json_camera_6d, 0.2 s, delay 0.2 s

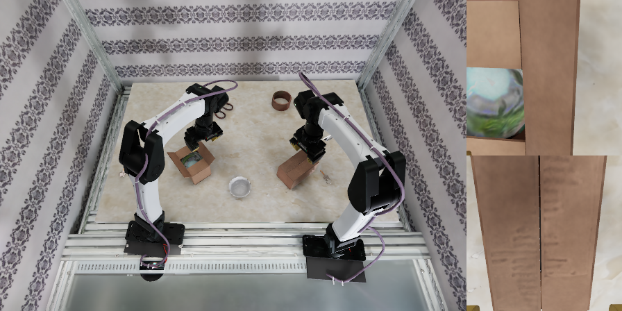R 243 -5 888, 3 52 86, 60 67 -43, 51. L -108 -45 947, -11 49 86, 80 -47 37, 69. Camera 925, -2 -50 -87
{"right": {"position": [0.243, -0.005, 0.888], "rotation": [0.798, -0.528, 0.291, 0.602, 0.674, -0.427], "gripper": 0.051}, "left": {"position": [-0.108, -0.045, 0.947], "rotation": [-0.593, -0.730, 0.339, 0.797, -0.474, 0.374], "gripper": 0.069}}

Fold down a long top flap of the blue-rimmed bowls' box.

{"right": {"position": [0.243, -0.005, 0.888], "rotation": [0.798, -0.529, 0.290, 0.602, 0.674, -0.428], "gripper": 0.052}, "left": {"position": [-0.113, -0.030, 0.969], "rotation": [-0.615, -0.715, 0.331, 0.758, -0.422, 0.496], "gripper": 0.070}}
